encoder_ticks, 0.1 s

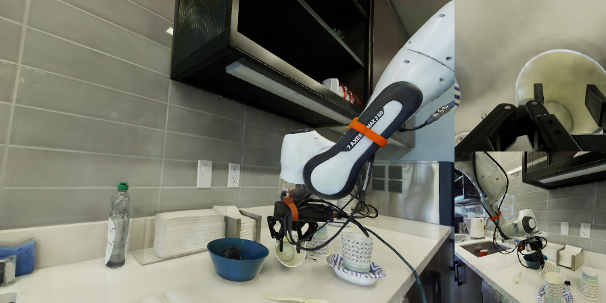R joints 10 13 -12 -125 -24 148 66, 606 -51 71, 20 -25 -95, 74 67 -2, 41. Camera 232 538 287, 76 -65 8, -66 -75 7
2159,2194,1913,622,1778,3736,2800,41

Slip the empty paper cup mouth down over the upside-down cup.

2176,2170,1915,568,1772,3762,2829,40
